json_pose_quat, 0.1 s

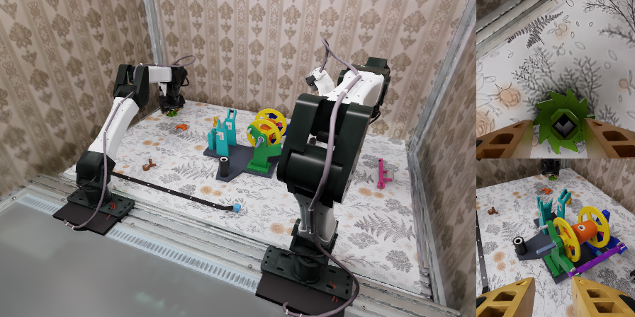R 266 -204 274, 42 79 -45, 89 -46 1, 27. L 583 444 24, 32 43 -85, 81 -58 1, 39. Camera -405 -304 598, 76 31 -58, 38 -92 0
{"right": {"position": [0.266, -0.204, 0.274], "rotation": [0.271, -0.726, -0.443, -0.451], "gripper": 0.027}, "left": {"position": [0.583, 0.444, 0.024], "rotation": [0.124, -0.855, -0.439, -0.248], "gripper": 0.039}}

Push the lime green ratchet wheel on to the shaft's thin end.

{"right": {"rotation": [0.271, -0.726, -0.444, -0.451], "gripper": 0.028}, "left": {"position": [0.588, 0.444, 0.037], "rotation": [0.125, -0.851, -0.434, -0.270]}}
